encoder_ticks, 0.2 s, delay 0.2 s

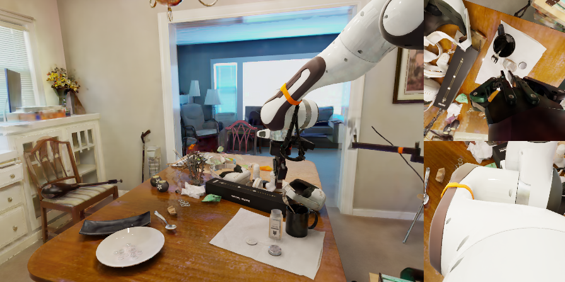R joints -29 2 -11 -129 4 133 -67, 406 -339 191, 0 1 -100, -41 91 1, 15. Camera 225 542 535, 45 -87 -20, -89 -46 -1
1720,2076,1918,584,2091,3556,1282,15

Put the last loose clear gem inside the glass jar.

1742,2036,1933,528,2054,3579,1574,0
